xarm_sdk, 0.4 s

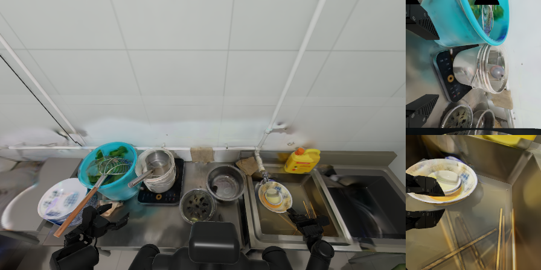R 367 -546 -17, 63 0 -77, -74 -30 -60, 28. L 266 459 253, 75 -28 -59, -36 -93 -2, 108. Camera -42 22 1163, 68 3 -73, 4 -100 0
right.set_servo_cartesian([367.0, -545.6, -17.2, -142.0, -11.3, -76.4])
right.set_gripper_position(221)
left.set_servo_cartesian([266.3, 458.8, 252.6, -178.5, -53.5, -22.4])
left.set_gripper_position(850)

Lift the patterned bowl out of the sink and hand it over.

right.set_servo_cartesian([391.4, -535.6, -48.2, -141.9, -10.8, -76.0])
right.set_gripper_position(225)
